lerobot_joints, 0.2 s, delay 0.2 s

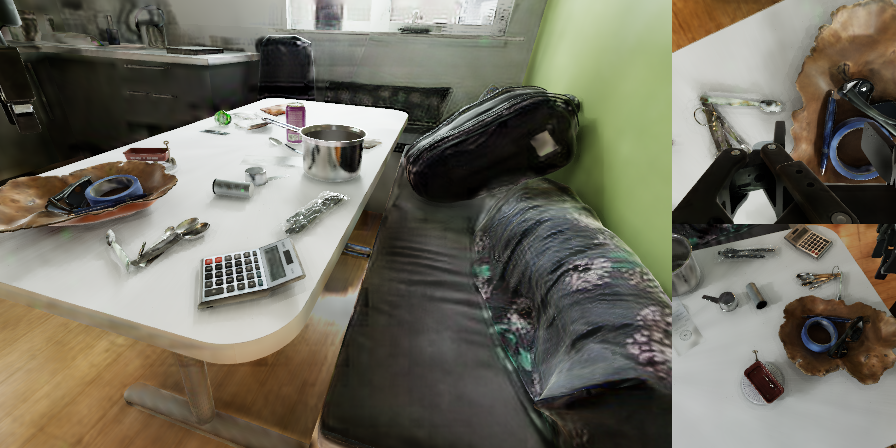R joints -12 -26 36 -161 23 139 3, 338 121 196, 0 0 -100, 0 100 0, 60. Camera 266 -499 319, 67 54 -50, 65 -76 4
{"j1.pos": -12.1, "j2.pos": -26.0, "j3.pos": 35.5, "j4.pos": -161.2, "j5.pos": 23.0, "j6.pos": 138.8, "j7.pos": 2.7, "grip.pos": 68}

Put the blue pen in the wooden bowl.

{"j1.pos": -12.3, "j2.pos": -25.8, "j3.pos": 35.8, "j4.pos": -160.7, "j5.pos": 22.7, "j6.pos": 138.6, "j7.pos": 3.0, "grip.pos": 68}
